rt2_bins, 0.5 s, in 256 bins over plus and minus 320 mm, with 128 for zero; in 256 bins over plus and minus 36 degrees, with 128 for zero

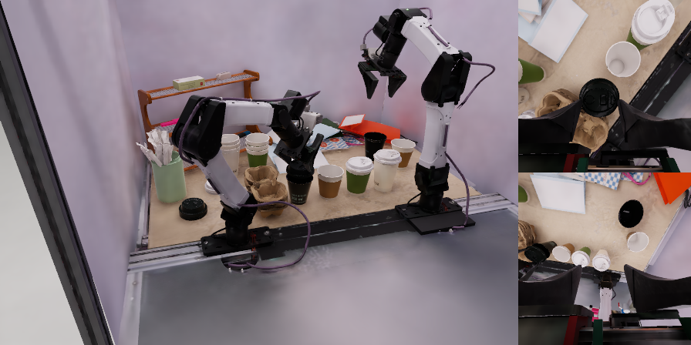R 295 -258 308, 32 12 -94, 15 -99 -7, 85. L 166 67 149, 39 -56 -73, -82 -57 0, 74. Camera -779 419 675, 85 -20 -49, -23 -97 -1

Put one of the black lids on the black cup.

0 128 128 128 128 128 128 2 128 128 124 128 128 128 43
